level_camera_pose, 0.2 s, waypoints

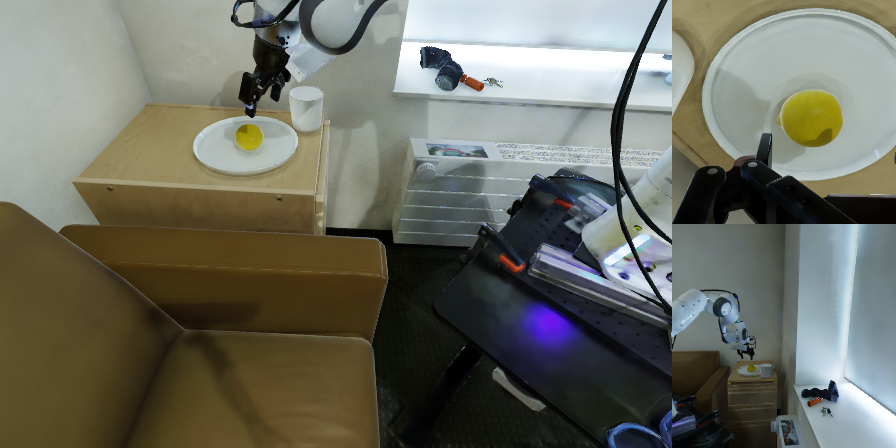R -152 363 700, -29 95 13, -47 -2 -88, 83. Camera 533, 3 73 69, 100 -4 0
R462591425471595513453498412083

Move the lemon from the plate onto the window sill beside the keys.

R459592427470594515455500410083
